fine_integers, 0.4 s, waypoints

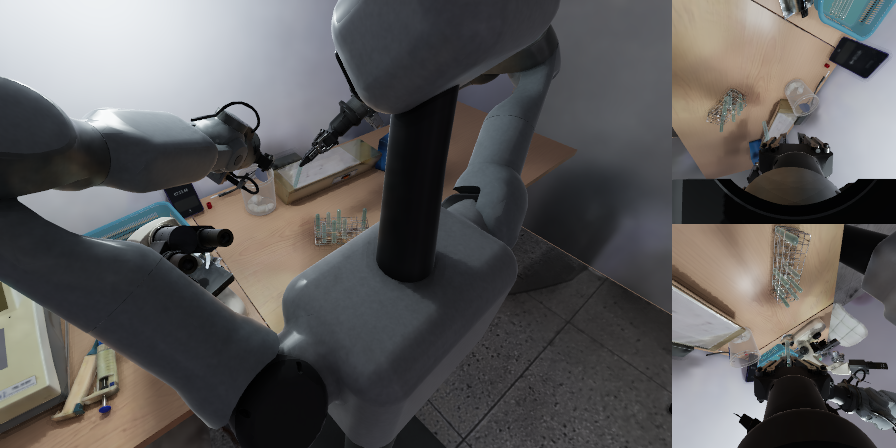R 481 -195 221, 15 83 -55, -83 41 39, 10. L 517 -113 250, 49 -59 -64, 87 34 35, 28. Camera -160 258 733, 54 -49 -69, -67 -74 0
48105,-19468,22135,-10330,21183,10339,978,51732,-11268,24995,14239,17806,-2087,2790

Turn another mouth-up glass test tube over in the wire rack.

51271,-17175,23825,-6570,21703,11086,0,51731,-11280,25024,14234,17797,-2087,2826
